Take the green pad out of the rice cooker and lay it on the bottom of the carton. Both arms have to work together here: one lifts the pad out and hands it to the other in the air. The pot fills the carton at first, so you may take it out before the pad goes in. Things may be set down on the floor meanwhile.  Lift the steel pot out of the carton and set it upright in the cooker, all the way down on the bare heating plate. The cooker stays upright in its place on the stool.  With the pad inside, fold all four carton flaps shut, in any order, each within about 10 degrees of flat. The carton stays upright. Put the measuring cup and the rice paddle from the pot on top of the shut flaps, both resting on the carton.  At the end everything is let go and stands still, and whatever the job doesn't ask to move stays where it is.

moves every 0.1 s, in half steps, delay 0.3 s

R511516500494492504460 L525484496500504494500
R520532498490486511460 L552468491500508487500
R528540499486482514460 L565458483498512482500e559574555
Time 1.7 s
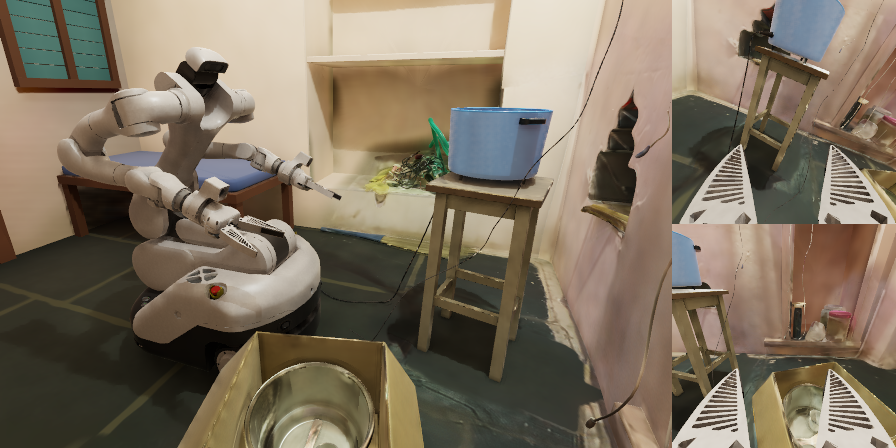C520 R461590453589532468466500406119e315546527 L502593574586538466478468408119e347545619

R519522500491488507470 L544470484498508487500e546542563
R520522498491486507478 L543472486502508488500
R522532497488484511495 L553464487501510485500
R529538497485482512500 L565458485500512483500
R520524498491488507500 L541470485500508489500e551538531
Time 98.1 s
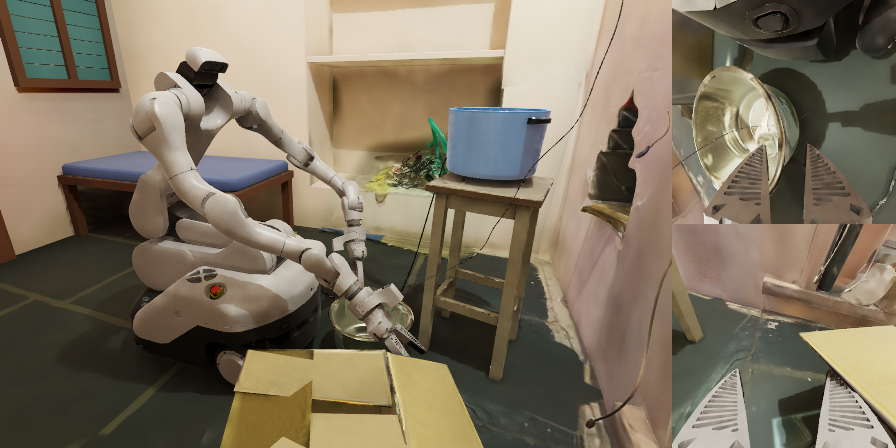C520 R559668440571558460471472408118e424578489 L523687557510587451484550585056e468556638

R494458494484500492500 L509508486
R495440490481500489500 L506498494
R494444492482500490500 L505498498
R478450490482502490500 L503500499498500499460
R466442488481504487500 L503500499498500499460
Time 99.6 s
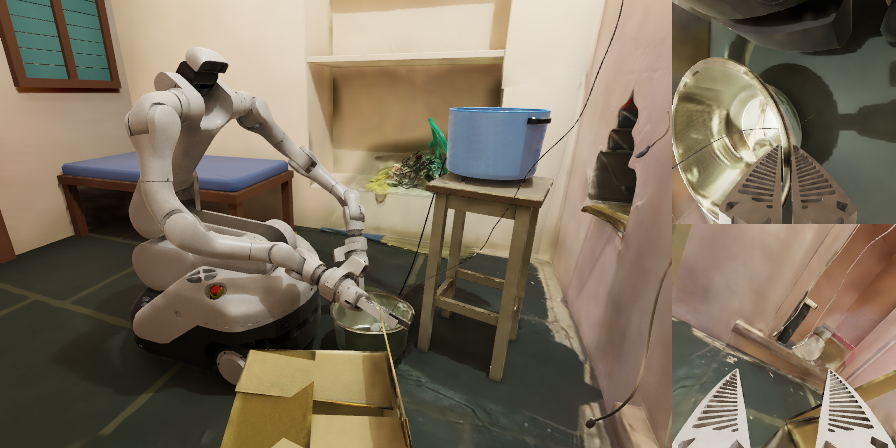C520 R540637435579520442461444427118e393590486 L524692552510586450485551585011e470560632

R456512505513500507500e453504513 L484468486502494501490
R475504534526494511500e455502514 L473462469504488501490
R482506551528490512500 L460462452502488501490
R478510543525490513500 L454472452504488501490
R480510531521492514500 L456474450504488501490e463528508
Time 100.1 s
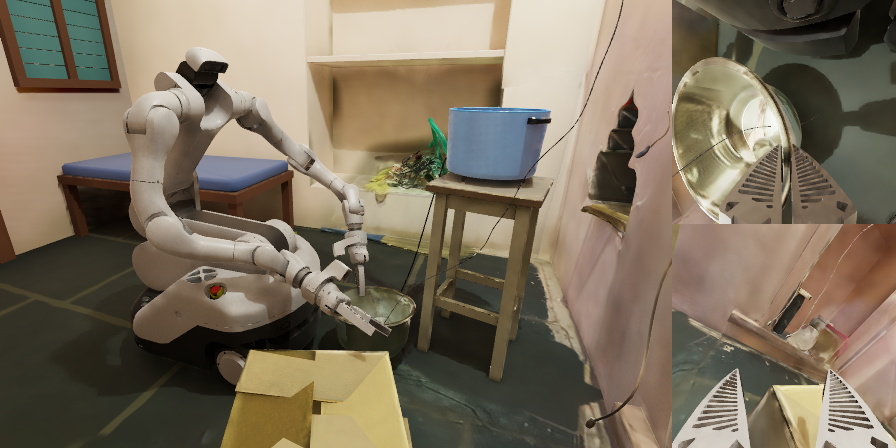C520 R529640434577525442462446425118e383591486 L524684549512586451483551585011e468559636

R480510531519492513500 L459472447502486501490e463532502
R477512534518490515500 L452472443501486503490
R475512534516490514500 L454472445501488503490
R473512535518488515500 L459470443502488501490
R471514539519486517500 L459470441502486501490
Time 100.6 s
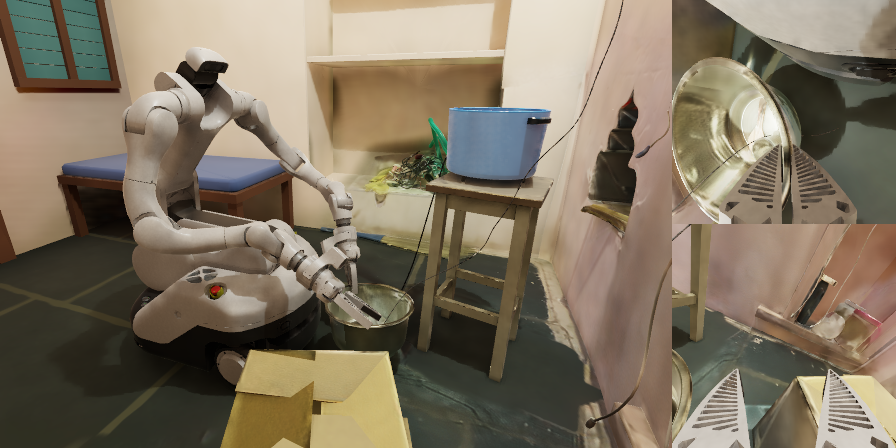C520 R526641445578544456474459413118e377591485 L515675537517588455473548583011e460564639

R474512531514488515500 L463476449500488500490
R470512536515488516500 L462480446500488500490
R463512544520484520500 L458482445500488500490
R473506529512488515500 L467486454499492502490
R472504526512488515500 L469488455499490502490
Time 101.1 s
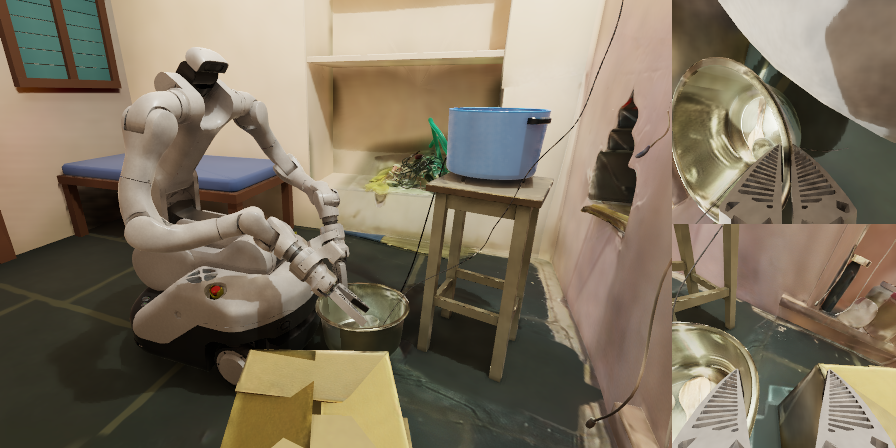C520 R520644456575560474490471405118e375590480 L506668524522589459463546581011e454572634

R462510542517486519500 L468488448500486500490
R472504526512490513500 L470486453498490499490
R472502526512490513500 L484494479e506502489
R467504528514488515500 Le516490503
R467502527512490515500 L508496501
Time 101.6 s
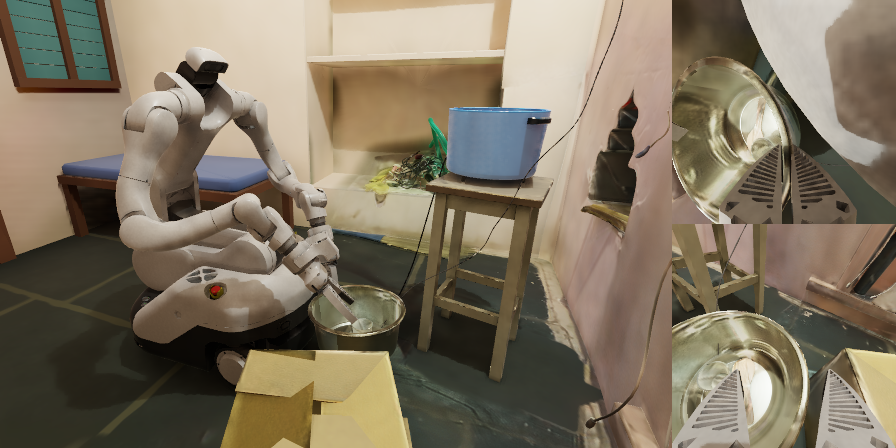C520 R513646464568572490503483402118e377589475 L498666513525589461456546577011e451578627

R481500512506494508500 L511494500
R485500512506496506500e508492473 L501498496
R482500515508496507500e507490469
R483500500504496508500
R485500499502496507500 Le515490505
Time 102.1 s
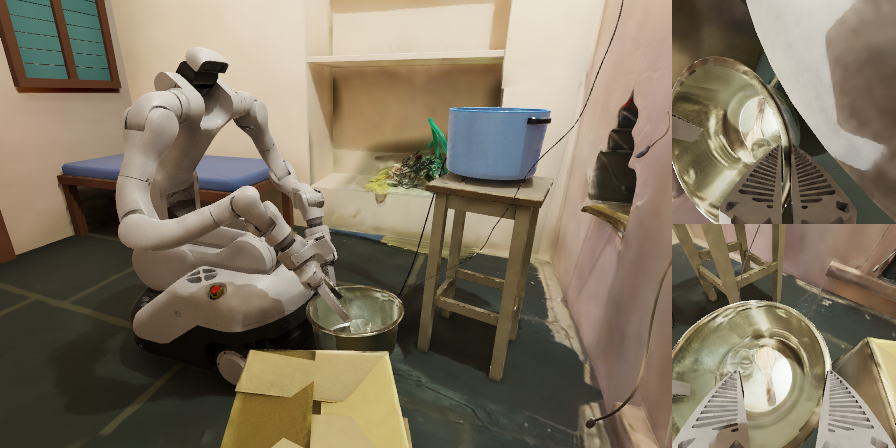C520 R506648473561579504514495401118e379588471 L497665512525589462455546577011e453578626

R486500504504498506500 Le518488504
R488500504505498504500 L508496503
R489500507503498503500e502490475 L504498501
R489500507502498505500e504488472
R492500497501498504500
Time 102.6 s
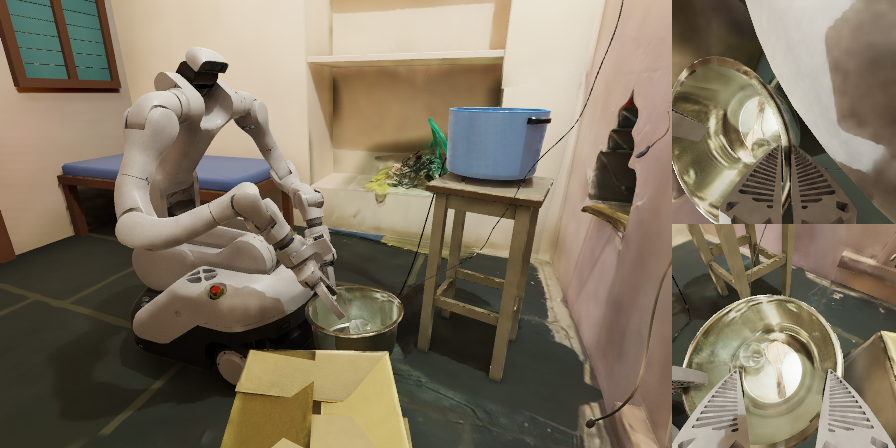C520 R503648474557582508516498401118e381587466 L497665511525589461455546577011e454577626

R494500498
R494502500 Le513490505
R495502502e500494489 Le513490505
R495502502e500494489 L506498502
R499500496
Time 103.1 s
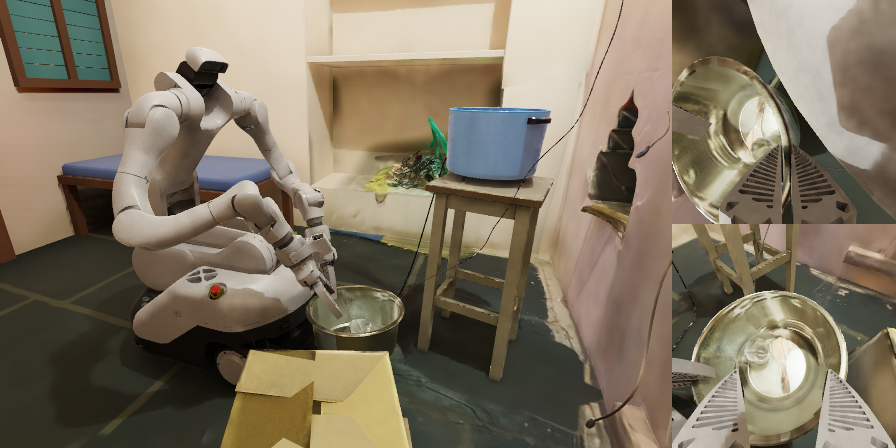C520 R501648475555583510518501402118e382585463 L497665511525589461455546577011e455576626

hold
hold
hold
hold
hold
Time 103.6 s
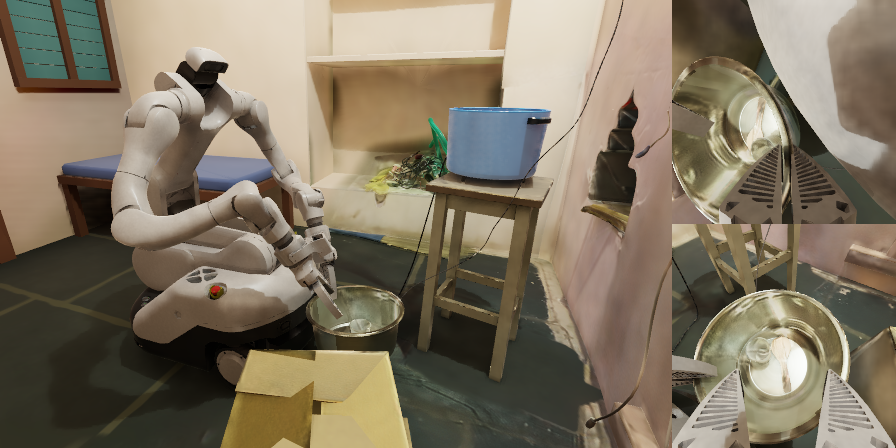C520 R501648475554583511518501402118e381585462 L498665511526589461455546577011e456575626

hold
hold
R511518504498496506494
R523538506494492511494
R534540501492492512488
R538536501492492512488e575480480
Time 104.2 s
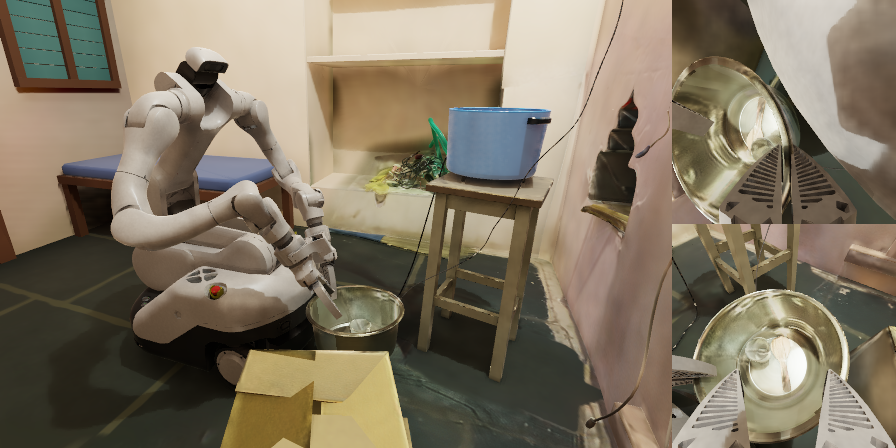C520 R500650477552584511519501402117e384584461 L497665511526589461455546577011e456575626

R537538503492492512488e572476477
R543534486490494509488
R541534491491494507488
R539536499493494508488
R534548501495496507488
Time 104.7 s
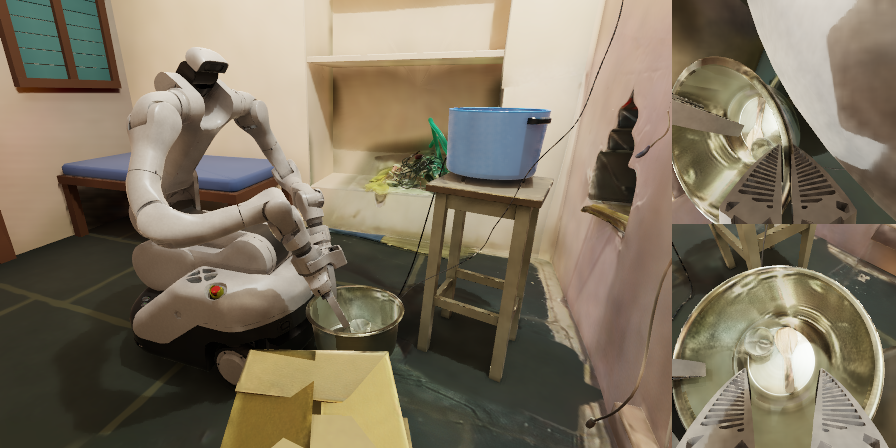C520 R506662478541591509527497404093e398581459 L497665511526589461455546577011e456575626

R530558498496498505488e542482496
R523560500497498503488e536484496
R526554486498500499488
R522560491501500498488
R516560497501500498488
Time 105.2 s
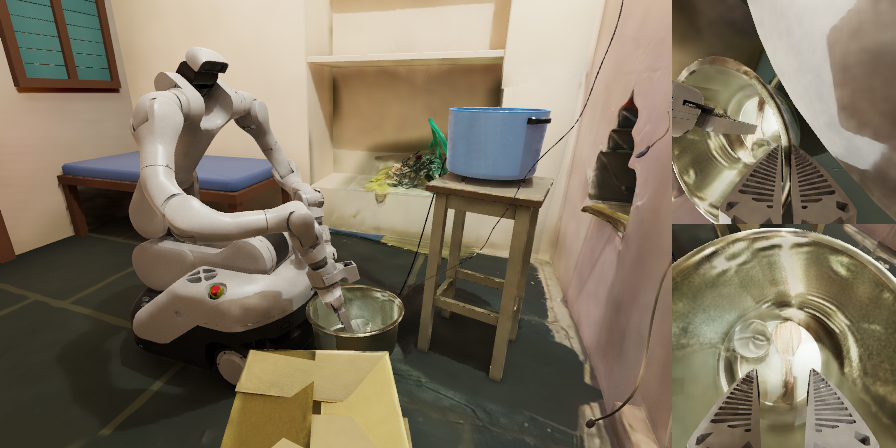C520 R510675479534594506531495405070e409578460 L497665511526589461455546577011e456575626

R518550504501500498491
R519546507
R521544507
R515524505500500500494
R511506506500498500494
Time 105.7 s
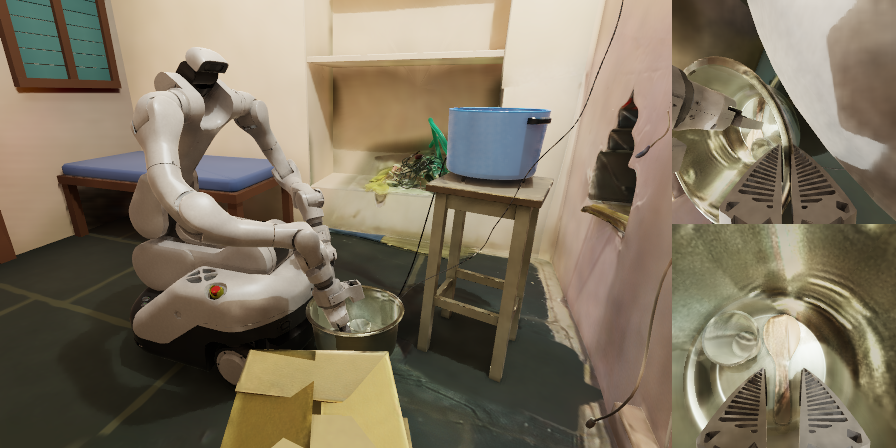C520 R515691477535594505531494405050e413578463 L497665511526589461455546577011e456575626

R506500502500498500488
R504498501500500500488
R502498501501500498488
R502500501500500500488
R499502497500500500488
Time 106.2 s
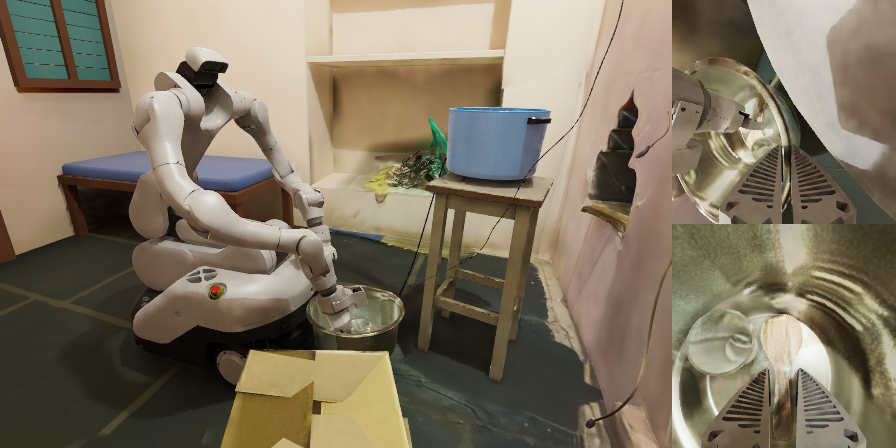C520 R516694478534594505531494405036e416578466 L497665512526589462455546577011e456575626

R500500500500500500488
R500498500500500500494
R499500502500500500494
R497502501500500500494
R497502501500500500504
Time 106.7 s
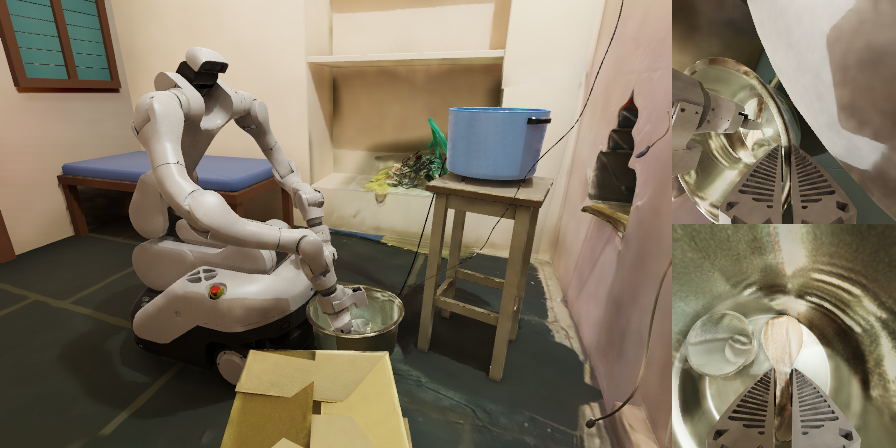C520 R517694478535594505531494405023e416578466 L497665512526589461455546577011e456575626

hold
hold
R502474494
R504450489
R500430494501492498500
R497418501501484496500
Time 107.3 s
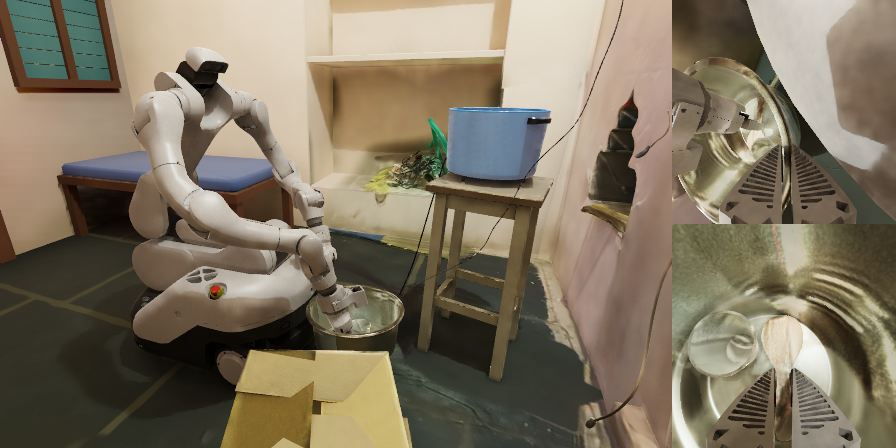C520 R517692478535594505532494405023e415577464 L497665512526589461455546577011e456575626

R497402508503478492500
R499392510503476492500
R496388511503474492500
R498388512503474492500
R493390513502474494500
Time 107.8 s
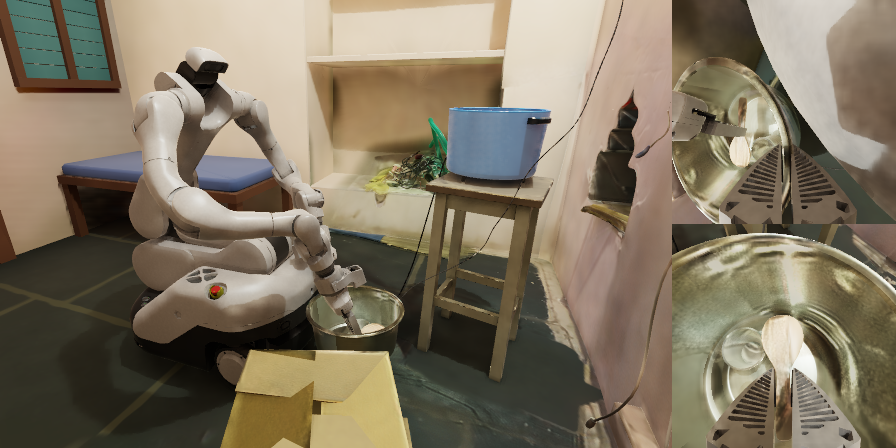C520 R517674479537592511542493410023e412573454 L497665512526589461455546577011e456575626

R493390513502474494500
R498432506501484496500
R501474496499494497500
R497498501
hold
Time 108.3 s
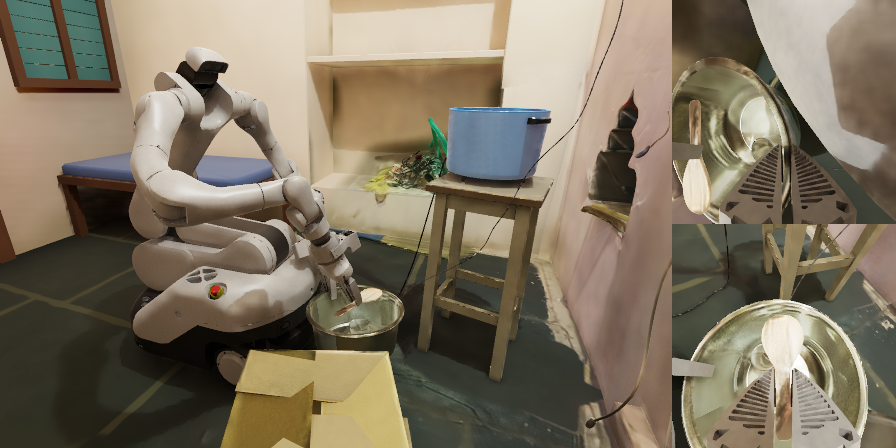C520 R516647483539589521561492421023e410563440 L497665512526589461455546577011e456575626

hold
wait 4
R491494471502510501500
R480488444501522503500
R469492425501528504500
R470506458502516507500
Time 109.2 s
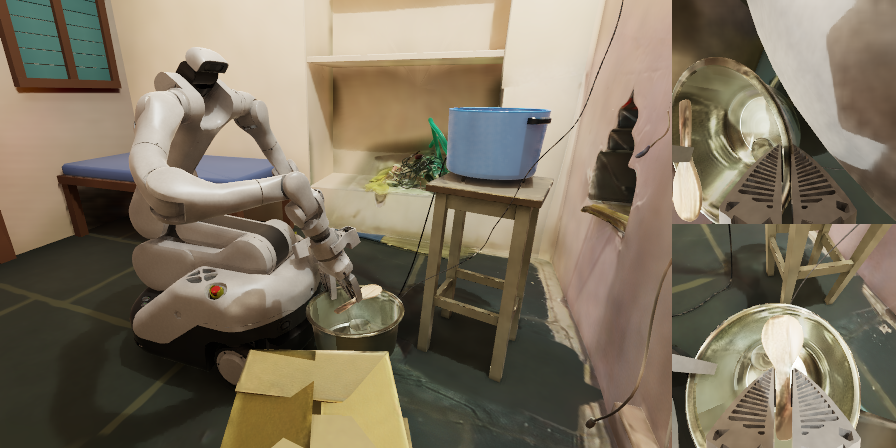C520 R516646482540589521561492421023e409562439 L497665512526589461455546577011e456575626

R473506456502518505500
R473494444502524505500e477488481
R464496428500528506500e472482477
R481496446499516504500
R485492448499518502500
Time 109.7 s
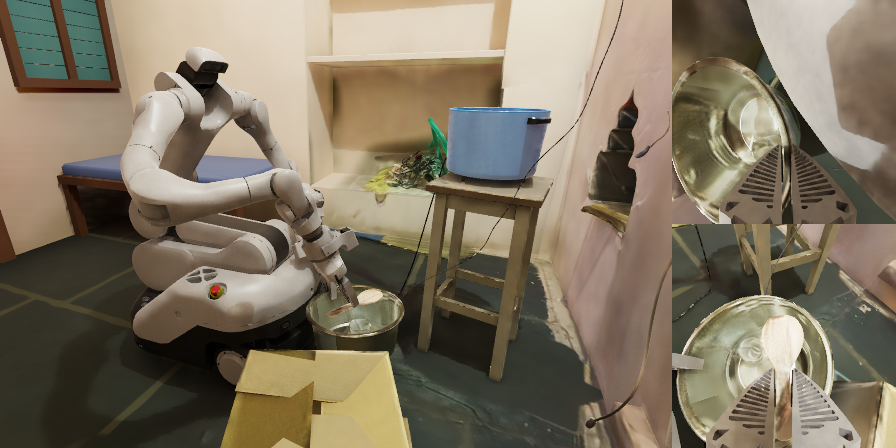C520 R511643468541590515543495410023e404561436 L497665512526589461455546577011e456575626

R476492443503524503500
R467494427502528505500e471480479
R472504454500516506500e480474478
R483494445499518502500
R487484436502524501500
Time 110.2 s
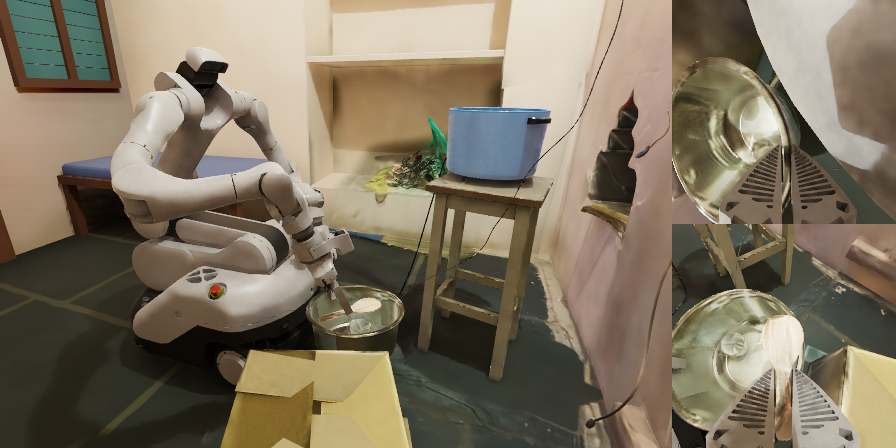C520 R506640454541591509525498403023e399558433 L497665512526589461455546577011e456575626

R475488421501528503500
R479498452501516504500
R479500450501516504500e485476484
R475498440503522503500e480470480
R479486416499528502500
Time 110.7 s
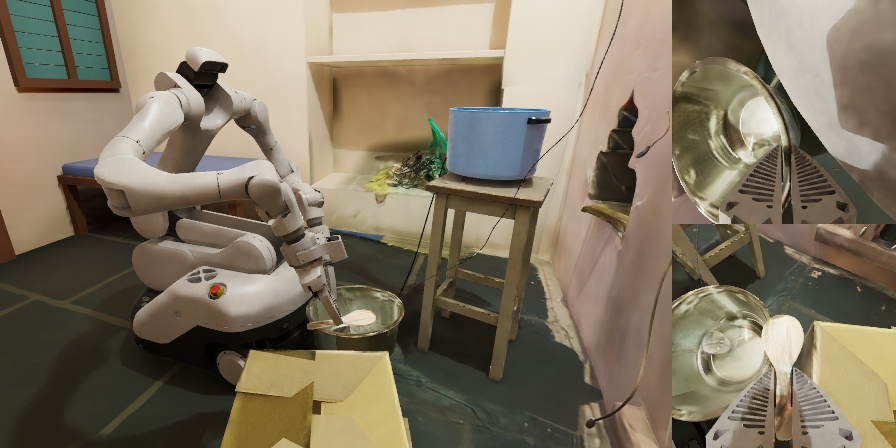C520 R502638442540591503510498401023e394554429 L497665512526589461455546577011e456575626

R485490440499518502500
R481500446501516503500
R477502439501520503500
R472502429501524503500
R480502448501518503500
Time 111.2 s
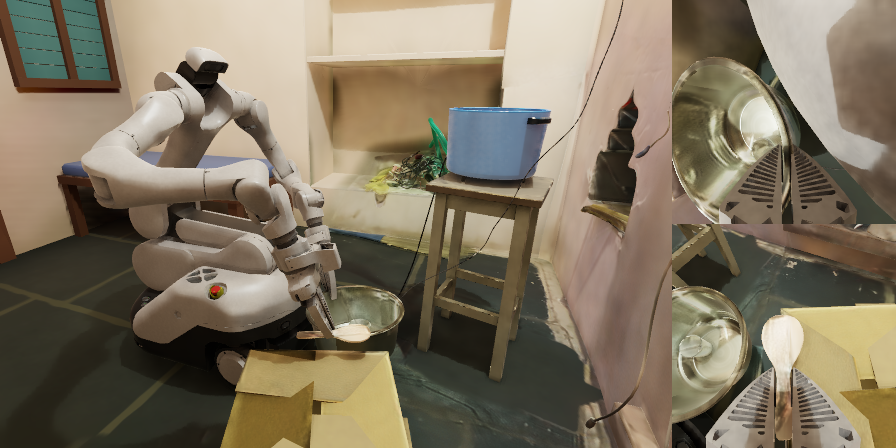C520 R497637428538593497494499400023e391549426 L497665512526589461455546577011e456575626

R479502446501516503500
R478502437501520503500
R474502429503522503500
R479504450501516503500
R481502451502516501500
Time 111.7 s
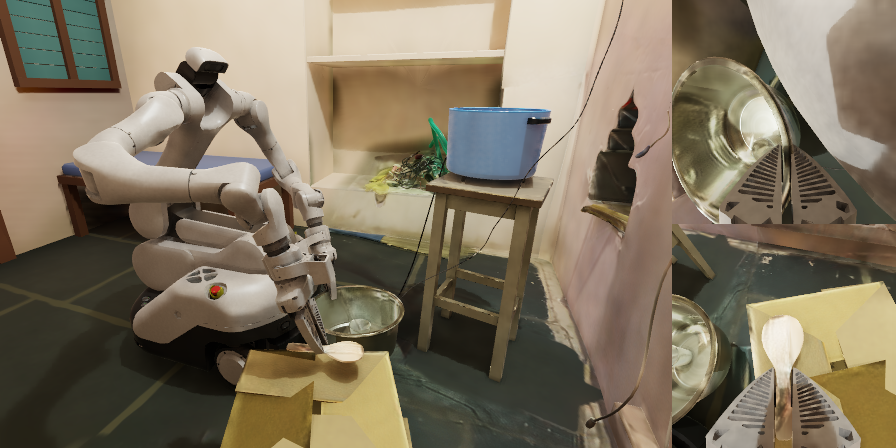C520 R492637414535593493479500402023e388547425 L497665512526589461455546577011e456575626

R479500439502520501500
R473502427503522503500
R481502451501516503500
R484500454502516501500
R482502443504518501500
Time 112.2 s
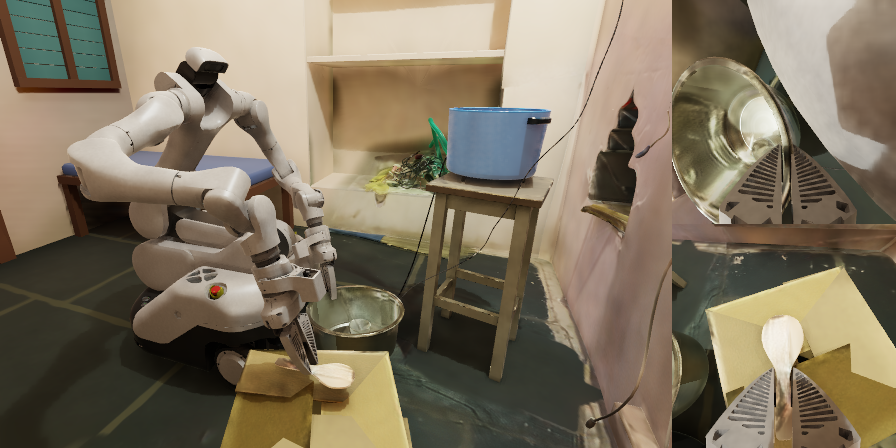C520 R486638399532594488463501407023e387545424 L497665512526589461455546577011e456575626

R482502443502516501500e513508505
R486510457502512501500
R479528465503508503500
R480534465501504503500
R487532470
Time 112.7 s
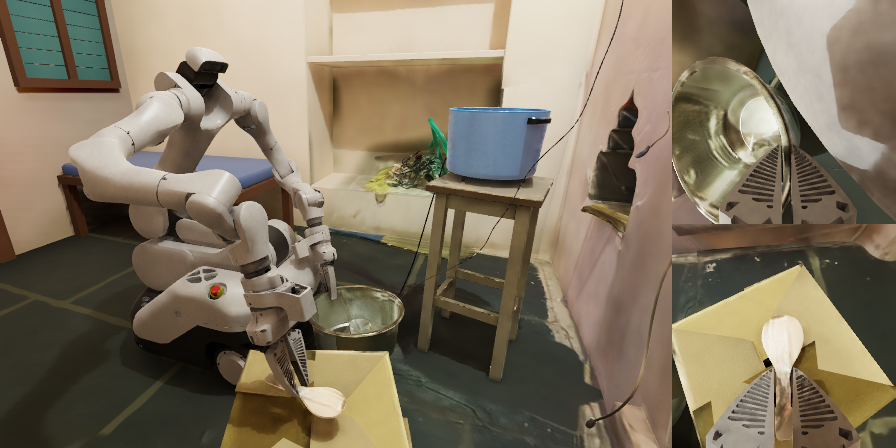C520 R482638384529594484450501414023e388546424 L497665512526589461455546577011e456575626

R489534471
R490536469
R497520484
R503506497
R504500501502502501527
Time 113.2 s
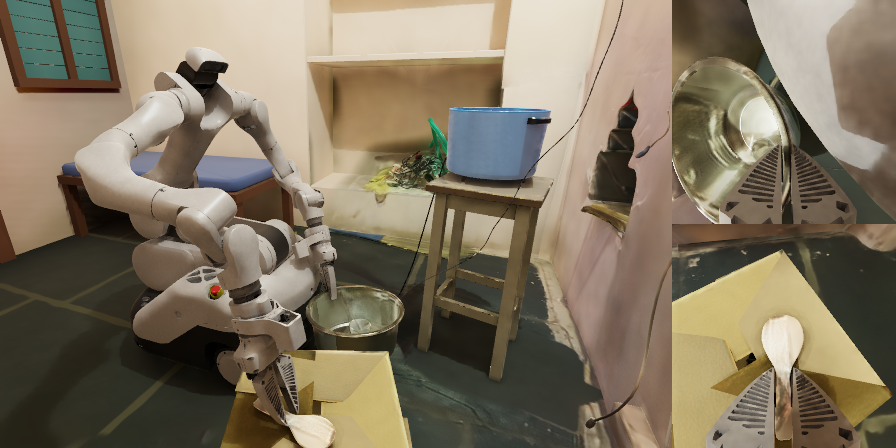C520 R477647375528595484449501414023e390548425 L497665512526589461455546577011e456575626

R502500501502502501527
R499502502500500500518
R497502501
R496504501
hold
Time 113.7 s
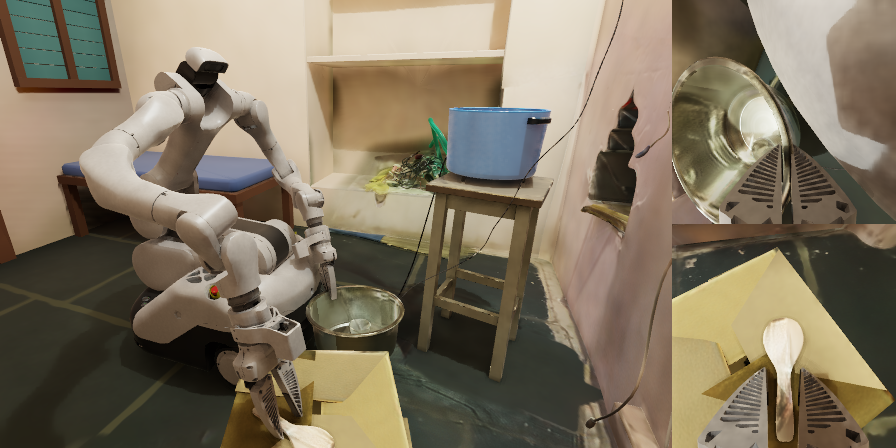C520 R478647375528595485448502415048e392548425 L497665512526589461455546577011e456575626

hold
hold
hold
R489458507
R478418513
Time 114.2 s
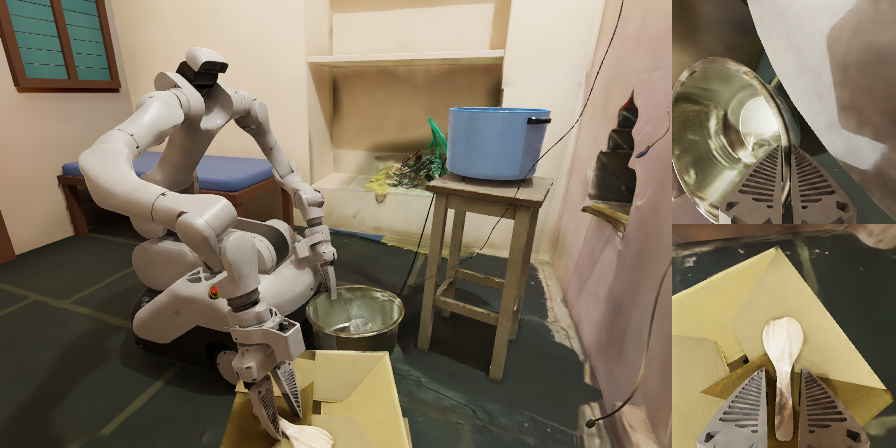C520 R478648375528595484448501415048e390547425 L497665512526589461455546577011e456575626

R486442533499490502540
R501482556497482501540
R518498574499478497538
R514498545499486497519
R514498545501486498510
R520496562499482497500
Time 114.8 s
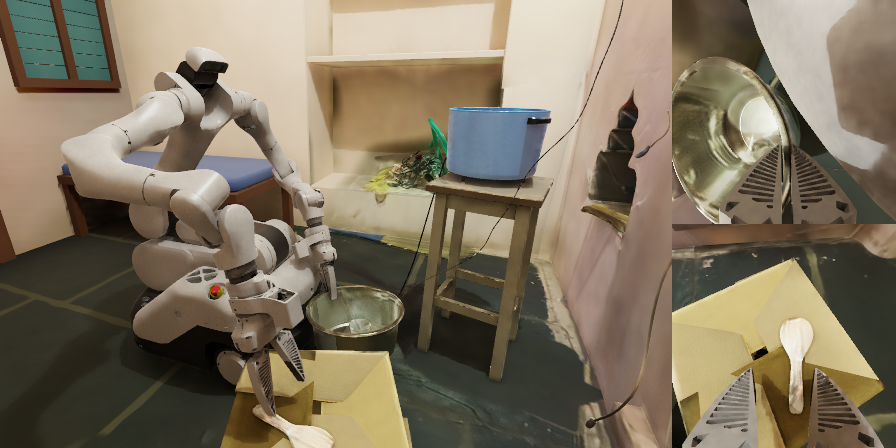C520 R478637384530594486454502411089e385543423 L497665512526589461455546577011e456575626

R525496573499478496500
R514498545499486497500e496514505
R516498546499486497500e498516506
R508510567500480500500
R517504576498476499500
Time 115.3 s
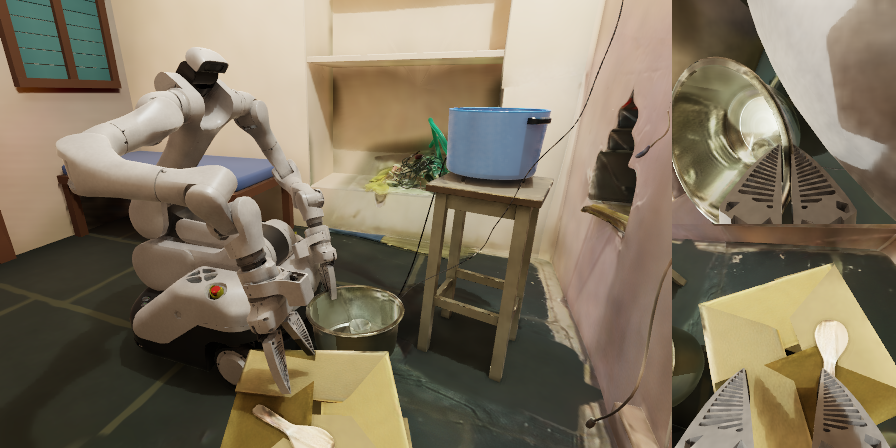C520 R484635397535593490468502405102e382543423 L497665512526589461455546577011e456575626

R512502551500486500500
R512502551500486500500
R518498562499482497500
R524496575499476497500
R514498550499484497500
